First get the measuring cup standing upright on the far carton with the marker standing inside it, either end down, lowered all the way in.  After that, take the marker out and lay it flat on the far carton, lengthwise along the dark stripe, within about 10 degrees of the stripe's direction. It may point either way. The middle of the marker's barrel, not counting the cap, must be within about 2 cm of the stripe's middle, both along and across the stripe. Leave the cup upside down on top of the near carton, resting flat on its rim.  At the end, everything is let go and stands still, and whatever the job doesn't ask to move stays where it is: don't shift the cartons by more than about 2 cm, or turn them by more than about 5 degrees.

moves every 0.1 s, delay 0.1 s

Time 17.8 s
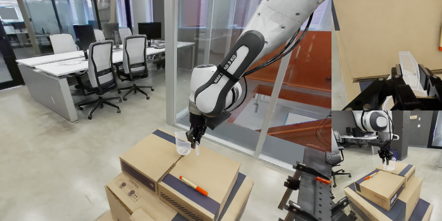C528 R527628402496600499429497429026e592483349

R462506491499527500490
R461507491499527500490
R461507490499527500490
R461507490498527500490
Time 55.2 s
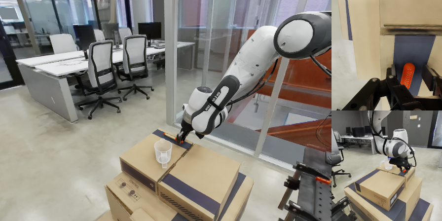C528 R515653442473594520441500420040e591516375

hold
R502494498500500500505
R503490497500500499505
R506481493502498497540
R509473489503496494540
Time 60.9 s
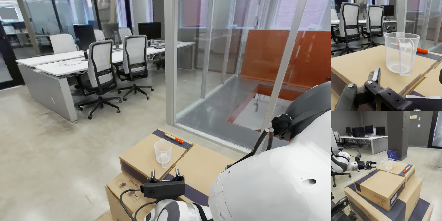C528 R494642385493501600600499507084e561544291

hold
R502501501
hold
hold
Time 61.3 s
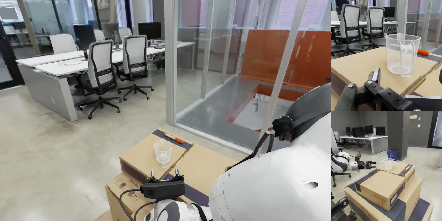C528 R494642385493500600600499507084e561544291

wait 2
R501500502
R500500505
R500501512
R500501519500499501500
R500503525
R499505528498498501500
R497507524497497501500
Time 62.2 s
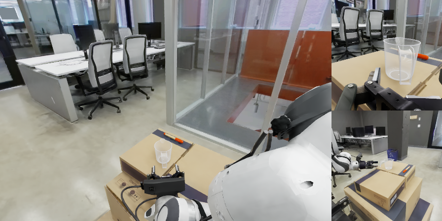C528 R495640389494498600600498506084e561545292

R496507519497497501500
R496507512497497502460e497497514
R496507506497498502460e497497512
R497508503497498502460
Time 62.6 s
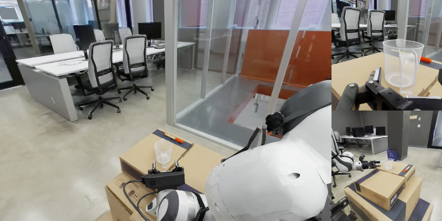C528 R494640394492498600600498508077e561545294

R498507501497499502460
R499506501497499502460
R499506501497499502460
R500505502497500501460
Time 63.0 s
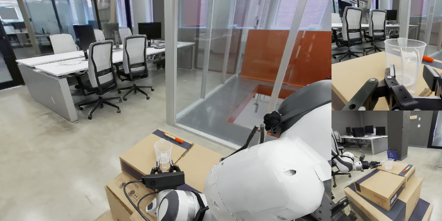C528 R494641394491498600600498509039e560545295

R500503502497500501466
R500501501498501501475
R500501500498500500477
R500501499499500500477
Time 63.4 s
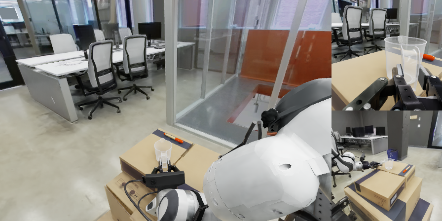C528 R494642395491499600600500509024e560545297

R501501499499500500477
R501502499
R501502499
R501502499
R501501499
R501497499
R501493499
R501486499
R501480499
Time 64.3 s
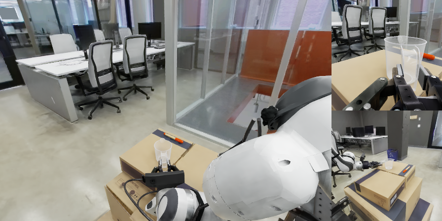C528 R493641395491501600600500509024e560544297

R502476499
R503474500
R504479500
R504483500503500498490
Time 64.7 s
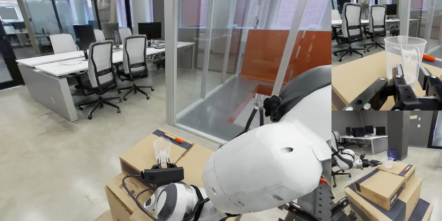C528 R493638395491503600600501509024e560540297

R504487499503500498490
R503489499503499498490
R503489499504499498490
R503489499504499499490
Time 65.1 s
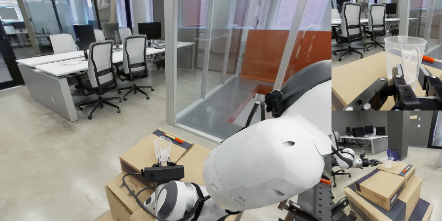C528 R493637395491504600600501509024e560538297

R502489500504500499490
R501491500503500499490
R501493500
R501496501
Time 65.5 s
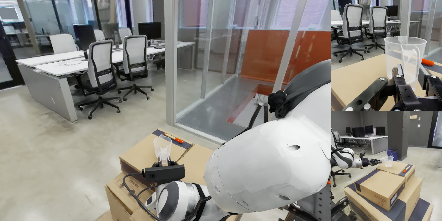C528 R493635395490502600600500510024e560538295

R501497501
hold
hold
hold
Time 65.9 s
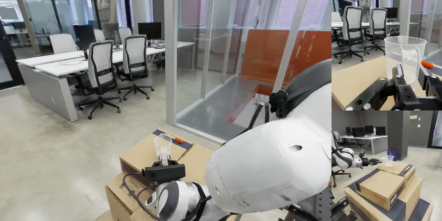C528 R494634395490501600600500510024e560537295

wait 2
R503500495500502504490
R506498491500503508490
R513496480499506516490
R519494471499509522490
R525495464500510526490
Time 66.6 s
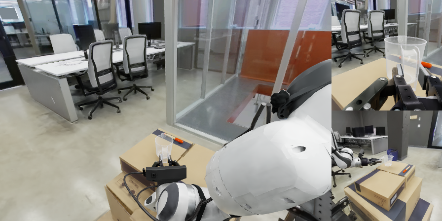C528 R495633393493499600600506507024e561537293

R528496461500510527490
R530499462501510528490
R530501464502511528490
R529502467502511529490
